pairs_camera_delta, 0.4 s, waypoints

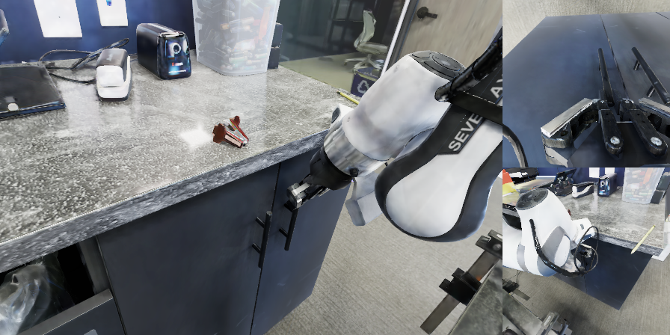R 91 69 581, -35 54 77, -78 29 -55, 13. Camera 612, 9 -82 -56

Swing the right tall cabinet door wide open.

position x=+29 y=+19 z=-18 rotation rx=-2.4 ry=-1.3 rz=-4.2 grip=-13
